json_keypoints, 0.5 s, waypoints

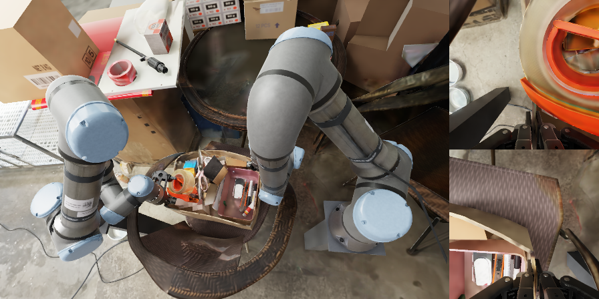R 254 -179 -166, 0 -1 -100, -6 -100 1, 6. L 88 249 -141, 4 10 -99, -14 -99 -10, 9. Camera -122 -203 848, 43 18 -89, 8 -98 -16
{"right": {"points": [254.6, -178.6, -45.6, 255.1, -166.2, -165.6, 253.5, -192.5, -165.5]}, "left": {"points": [82.6, 237.6, -21.4, 86.1, 235.3, -142.2, 90.0, 263.5, -139.2]}}

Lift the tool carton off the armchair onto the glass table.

{"right": {"points": [254.6, -179.0, 113.6, 255.1, -169.3, -6.4, 253.9, -189.5, -6.4]}, "left": {"points": [81.9, 237.8, 137.4, 86.3, 239.4, 17.1, 89.0, 259.1, 19.1]}}
